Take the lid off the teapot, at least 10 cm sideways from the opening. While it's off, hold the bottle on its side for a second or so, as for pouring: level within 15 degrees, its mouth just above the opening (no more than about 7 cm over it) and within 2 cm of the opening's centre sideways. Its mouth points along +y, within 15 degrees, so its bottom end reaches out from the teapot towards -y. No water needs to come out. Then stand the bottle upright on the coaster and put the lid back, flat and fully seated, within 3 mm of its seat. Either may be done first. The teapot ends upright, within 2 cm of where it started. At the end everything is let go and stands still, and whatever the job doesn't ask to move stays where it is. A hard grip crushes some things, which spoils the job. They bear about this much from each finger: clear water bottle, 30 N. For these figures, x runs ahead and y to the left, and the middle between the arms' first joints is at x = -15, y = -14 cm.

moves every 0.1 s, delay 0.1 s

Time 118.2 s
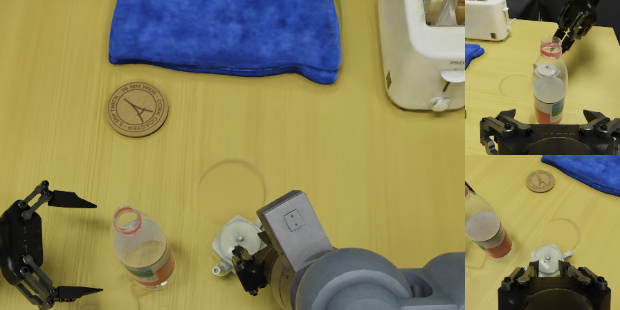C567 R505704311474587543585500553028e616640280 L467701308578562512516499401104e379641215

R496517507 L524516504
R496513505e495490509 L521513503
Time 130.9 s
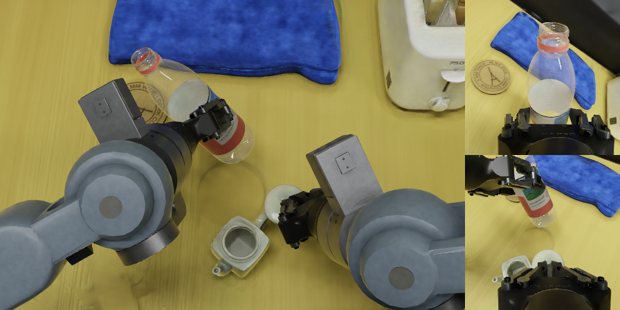C567 R516696321476587544587500549007e616592288 L493693354520574564587456524060e398657263

R476512487500496500494 L480505516505504509490e490486502
R482510491e486516512 L478506517505505511490e491486501
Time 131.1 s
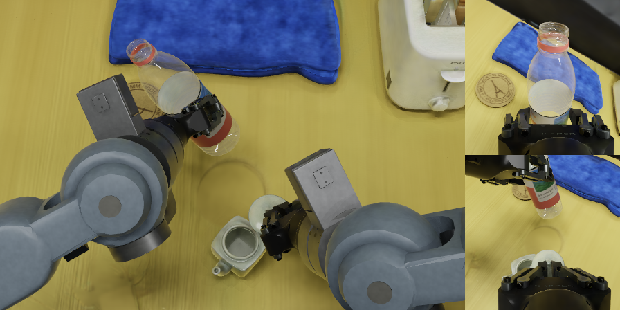C567 R510699317474587542585500552007e612594291 L489695357517573566590462520060e397655263

R483510492e485518512 L474505521507506514490
R486507493 L481505515504503509490
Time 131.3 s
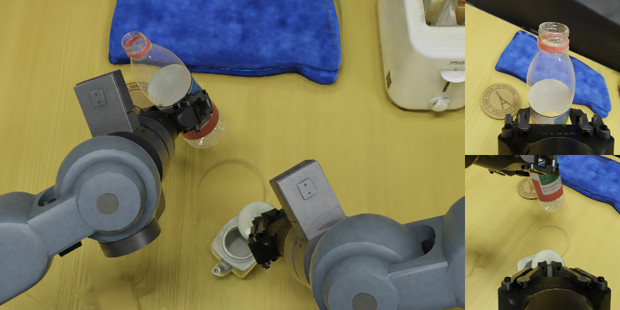C567 R507701316474587543585500552007e609597293 L484696361513571569594470513060e395653263

R491506496 L481505515504504509490
R493508498 L476505520507507513490
